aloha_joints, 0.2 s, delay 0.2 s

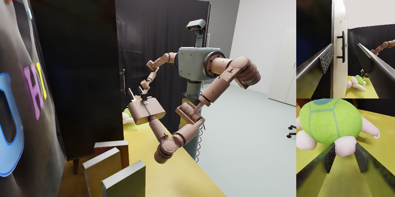R joints -90 20 44 -106 -22 1 75, 404 -413 89, 69 47 -55, 56 -83 0, 38. L joints -128 -98 54 -56 89 -103 -92, 533 223 504, 16 -87 47, -98 -18 0, 48. Camera 718 923 724, -32 -88 -34, -94 34 0
[-2.230, -1.716, 0.949, -0.980, 1.562, -1.806, -1.605, 0.59, -1.566, 0.353, 0.775, -1.849, -0.386, 0.025, 1.305, 0.46]

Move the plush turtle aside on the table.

[-2.230, -1.716, 0.949, -0.980, 1.562, -1.806, -1.605, 0.57, -1.085, 0.476, 0.221, -1.804, -0.548, -0.047, 1.359, 0.00]
